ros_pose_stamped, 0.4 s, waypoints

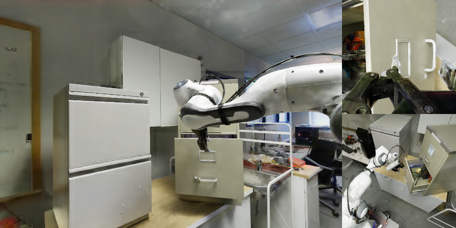R 594 -95 404, 19 -61 -77, -50 62 -61, 60. Camera 36 510 545, 82 -58 2, -58 -82 -2
pose: {position: {x: 0.5944, y: -0.0954, z: 0.4043}, orientation: {x: -0.279, y: 0.899, z: -0.337, w: 0.000}}
gripper: {position: 0.0601}

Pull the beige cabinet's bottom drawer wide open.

pose: {position: {x: 0.6140, y: -0.1137, z: 0.4619}, orientation: {x: -0.345, y: 0.920, z: -0.171, w: 0.075}}
gripper: {position: 0.0598}
